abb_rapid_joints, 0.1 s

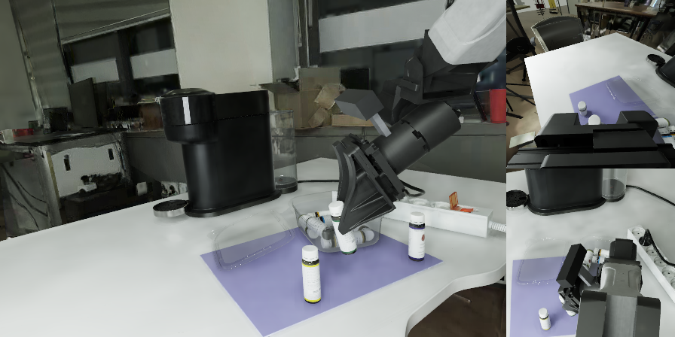R joints -16 115 74 -34 -55 -73, 416 -2 100, 38 74 -55, 90 -44 3, 20. Camera 71 313 294, 87 -45 -22, -47 -88 -9
MoveAbsJ [-16.3,114.6,74.3,-33.7,-54.9,-73.2], vmax, fine, tool0;
g_MoveTo 20.4;

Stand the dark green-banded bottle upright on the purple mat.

MoveAbsJ [-20.1,119.1,66.7,-14.9,-66.9,-67.4], vmax, fine, tool0;
g_MoveTo 9.2;
